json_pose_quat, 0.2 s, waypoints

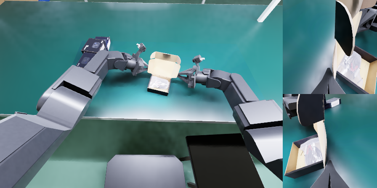R 620 -155 58, 41 83 -37, 84 -50 -19, 0. L 659 -6 66, 18 -84 -51, -94 -31 17, 0. Base. Camera 219 29 561, 50 0 -87, 0 -100 0
{"right": {"position": [0.620, -0.155, 0.058], "rotation": [0.345, -0.744, -0.360, -0.445], "gripper": 0.000}, "left": {"position": [0.659, -0.006, 0.066], "rotation": [0.346, 0.728, -0.476, 0.352], "gripper": 0.000}, "base": [0.000, 0.000, 0.000]}

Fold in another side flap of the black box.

{"right": {"position": [0.618, -0.154, 0.060], "rotation": [0.344, -0.744, -0.359, -0.446]}, "left": {"position": [0.656, -0.006, 0.069], "rotation": [0.345, 0.728, -0.476, 0.352]}}
